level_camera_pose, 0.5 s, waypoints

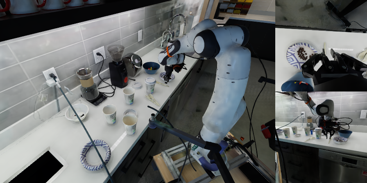R 257 689 977, 0 100 0, -53 0 -85, 27. Camera 743, 0 64 77, 100 0 0
R564672494500600500447500415027

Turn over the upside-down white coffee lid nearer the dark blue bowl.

R567677494500600500447500415027
